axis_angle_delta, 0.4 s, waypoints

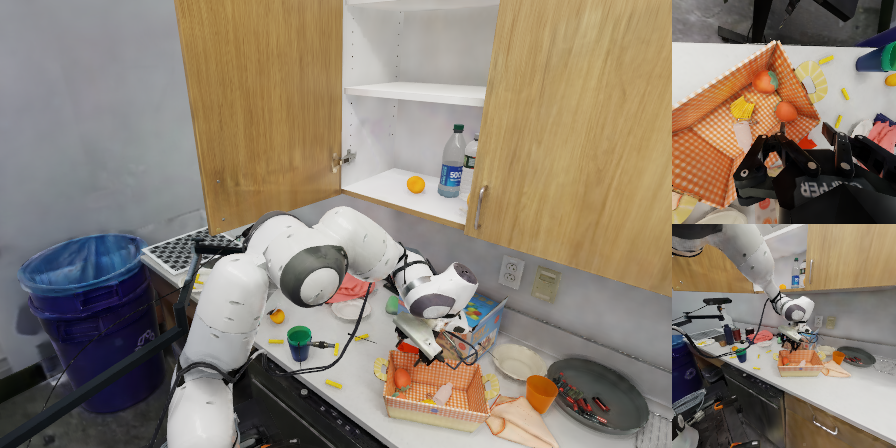R 568 57 132, -14 33 -93, -18 92 35, 68. Camera -51 -567 938, 47 78 -42, 86 -52 0

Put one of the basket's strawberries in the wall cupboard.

position: -0.6 0.0 -9.7; rotation: 0.30 0.03 -0.95 10.7; gripper: 7.6
